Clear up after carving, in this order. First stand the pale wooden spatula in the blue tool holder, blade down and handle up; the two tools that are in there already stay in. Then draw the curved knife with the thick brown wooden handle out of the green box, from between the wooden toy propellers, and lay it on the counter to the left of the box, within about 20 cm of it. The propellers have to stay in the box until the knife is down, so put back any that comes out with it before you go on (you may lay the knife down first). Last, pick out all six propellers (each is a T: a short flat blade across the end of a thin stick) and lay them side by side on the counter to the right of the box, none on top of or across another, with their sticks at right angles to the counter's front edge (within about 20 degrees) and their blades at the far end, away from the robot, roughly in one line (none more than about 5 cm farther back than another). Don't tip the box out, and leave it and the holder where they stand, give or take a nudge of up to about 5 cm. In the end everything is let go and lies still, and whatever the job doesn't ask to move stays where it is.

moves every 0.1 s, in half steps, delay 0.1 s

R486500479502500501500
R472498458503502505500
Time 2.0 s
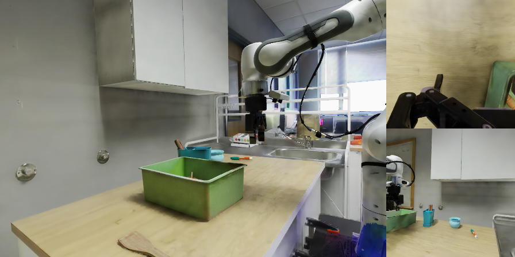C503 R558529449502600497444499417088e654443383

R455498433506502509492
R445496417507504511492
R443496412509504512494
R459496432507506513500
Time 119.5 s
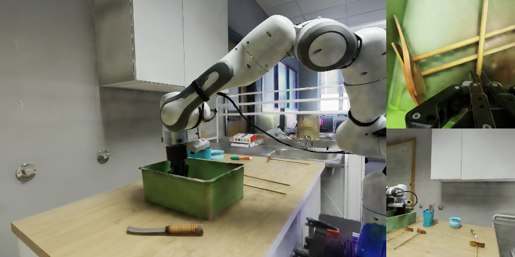C503 R487569445505600498462500407006e579458389

R500434500
R499406498
R500372494
R504350493495504497494
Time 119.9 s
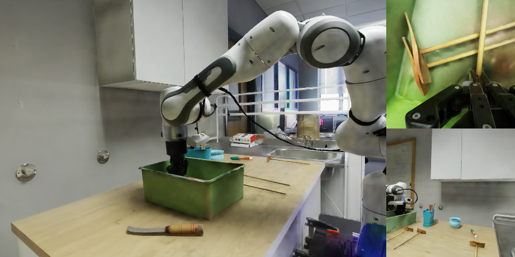C503 R487563446505600500464502407006e582456389

R506340492495504497494
R506338492495504497494e537474507
R506384492495504497494e521486501
R506430492497504497494
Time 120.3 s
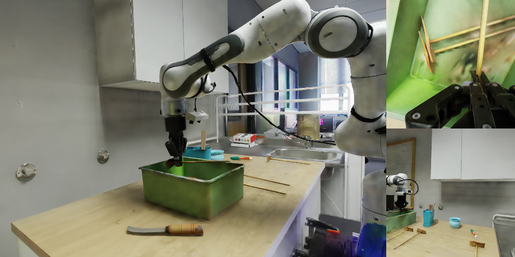C503 R486541446503600499464500407006e588451391

R507470494498504494494
R507490494500504494494
R507492496500504494494
R507492496500504494494
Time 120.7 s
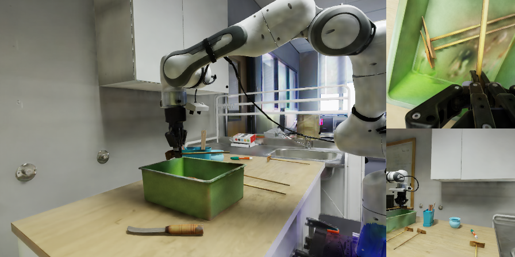C503 R487536445503600498464499407006e589450391

R504492501500504494494
R501492504
R497496505
R497500503
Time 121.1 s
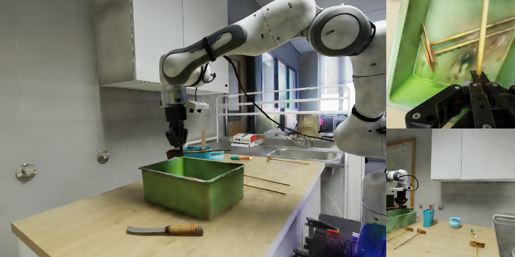C503 R488535444505600498462500407006e589450391

R496502501
hold
hold
hold
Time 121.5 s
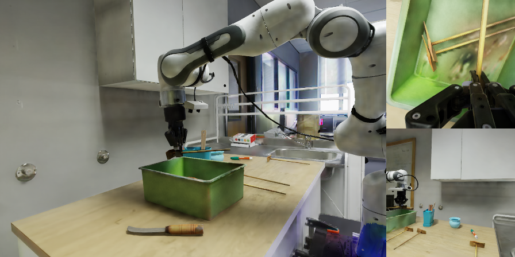C503 R487535445506600499462501407006e588451390

hold
hold
hold
hold
R499500496
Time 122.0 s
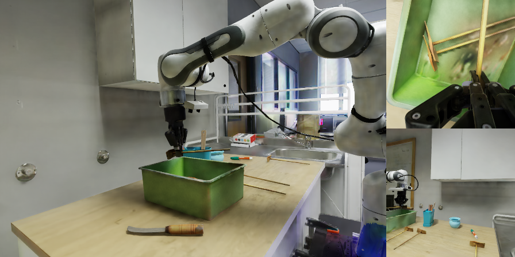C503 R487535445506600499462501408006e588451390

hold
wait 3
R520500513
R541500529501500502494
R566500545501502502494
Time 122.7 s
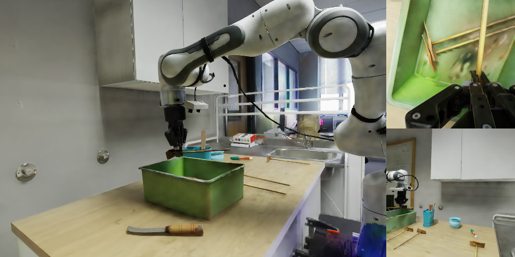C503 R488535446506600498461501408006e589451391

R585500554501502504494
R591504554
R571508533500498506494
R569512527498498509494
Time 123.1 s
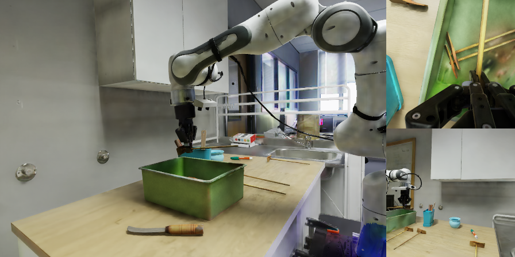C503 R497533455507600499457502410006e594447394

R570516531500498508494
R578518537500502508494e613462584
R562520523498502509494e606470588
R561524519496502509494
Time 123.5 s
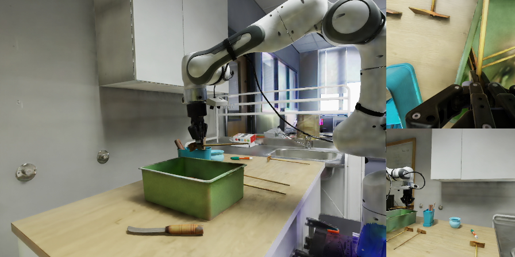C503 R508532464505600501456504410006e605443401

R563524520496502509494
R567522528497502511494e648506651
R550520516497500511494e627512628
R547520512493500514494
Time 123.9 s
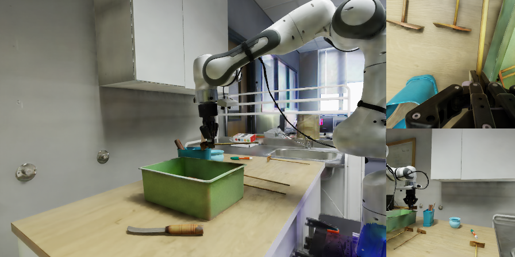C503 R520532472506600503453506412006e619441414

R548524510493500514494
R559526520497500511494
R546522510500498508494
R547522514500498508494
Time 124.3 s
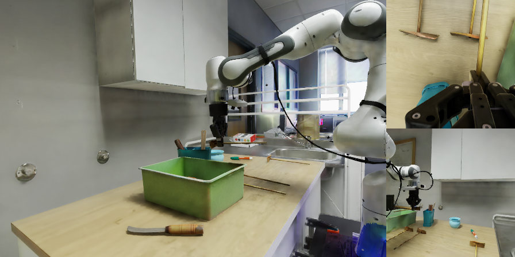C503 R529533479502600500450501413006e633442425

R550524518502500508494
R559528526504500507494
R546526517504500507494
R546530517504500507494
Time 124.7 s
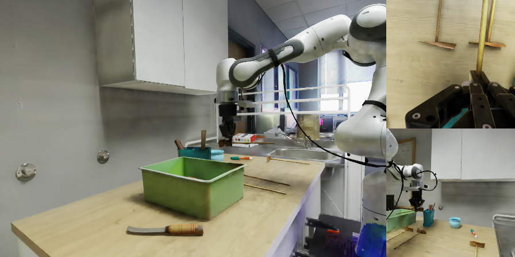C503 R539533485500600500448500415006e642444428

R544532519504500507494
R550536526506500507494
R536534517506498509494
R536540519506496509494e555522512
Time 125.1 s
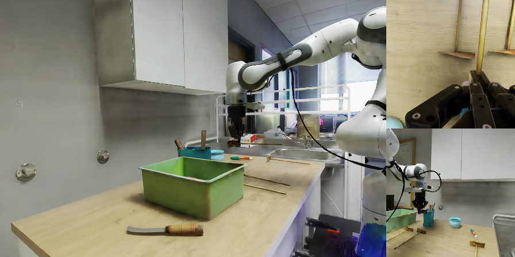C503 R549535492500600501444500417006e650446429

R539546521506494509494
R544552526505494509494
R529548517504494507494
R527558518505492509494
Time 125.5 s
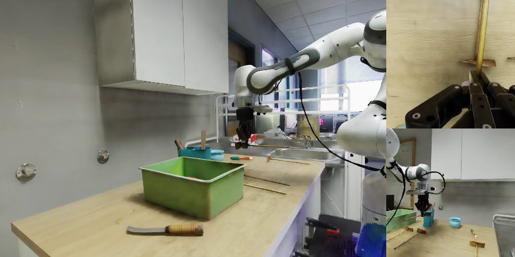C503 R559539498499600502441501419006e656448430

R528566519505492509494
R533578524506492507494
R523568515504492507494
R518572514504492507494
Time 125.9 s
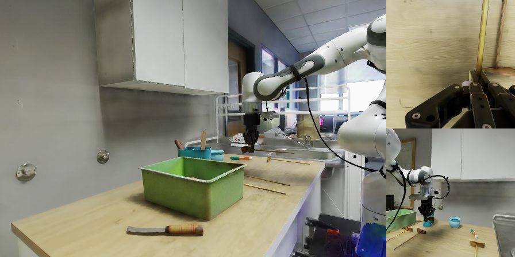C503 R567546504497600503439500421006e660450430

R516574512506490507494
R516578514506490507494
R513574509506490507494
R498570499505488505494
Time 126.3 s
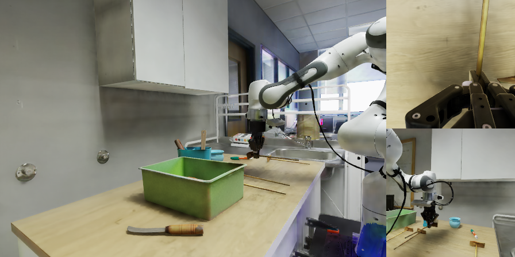C503 R574554509496600503437500423006e662451431

R485566490505488505494
R473560482505486503494
R468556482505486503494
R468550482505486503494
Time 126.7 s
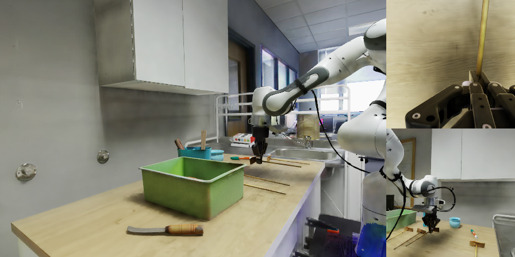C503 R577560511494600504436499423006e663452432

R471546483504488501494
R473544482504488501494
R473542482504488501494
R473538482504488501494
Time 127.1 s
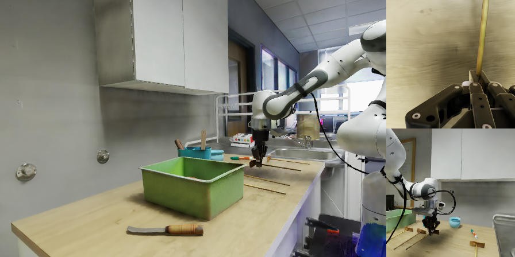C503 R577564511494600503437498423006e662453434

R472538481506488500494
R472532481506488500519
R472530481506488500519
R472526481506488500518
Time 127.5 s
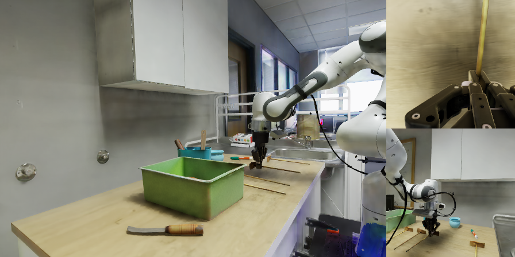C503 R576566511493600503437498423012e662453435

R472524481506488500508
R473524478504488501500
R473524478504490501500
R476522481504490499500
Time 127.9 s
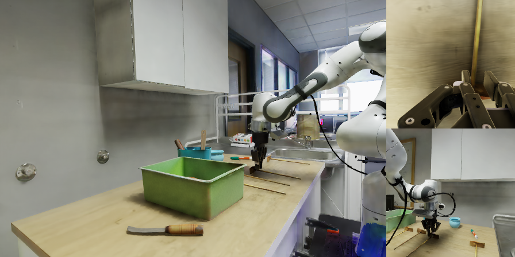C503 R575567511493600504438499422025e661453435

R485514490504494499500
R492508494
hold
R503498503
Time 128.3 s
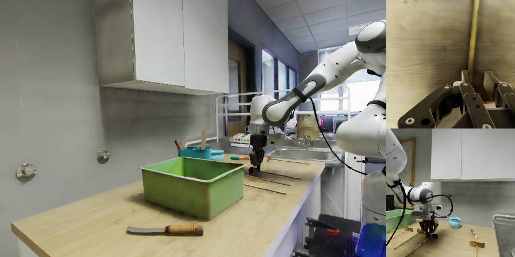C503 R573569508493600505441500419025e660453436

R503496503
R501496504
R501496504
R501496504
R501496504
R501496502
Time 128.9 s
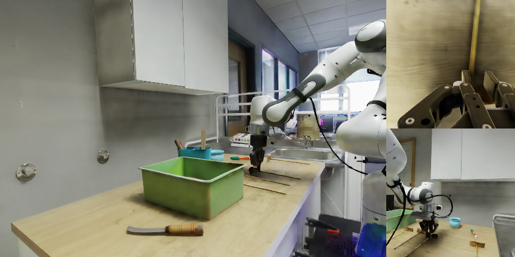C503 R573569508494600505441500419025e659452436

hold
hold
hold
hold
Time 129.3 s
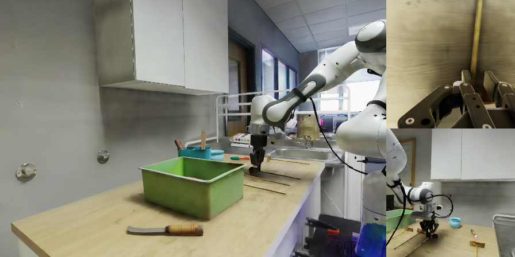C503 R573569509493600506441501420025e659452435

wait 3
R498474499
R499448498
R487414483498508501500
R474390464494518502500
R453384438490530503495
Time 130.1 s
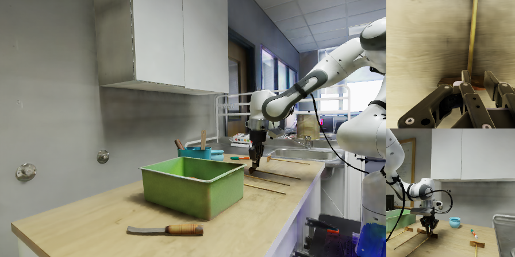C503 R572561509493599508439502421025e661451433

R437388419489538505495
R436414416490536503492
R441436418490532503500
R449454425490528501500
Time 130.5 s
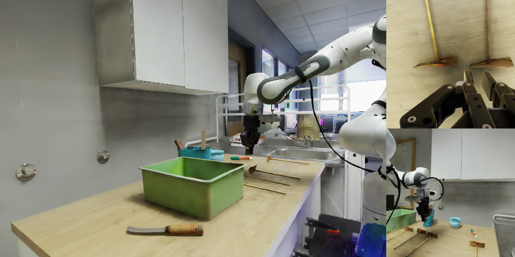C503 R561545499491599507427498432018e662449427

R467470445492522500500
R467478445492524500500
R461484440492528502500
R455486433492532502500
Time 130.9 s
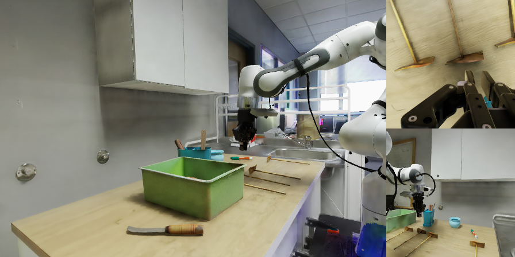C503 R553539490489599507419495441017e660448425

R449492427492534500500
R447498425492534500500
R443500426494536502500
R455504446496526501500
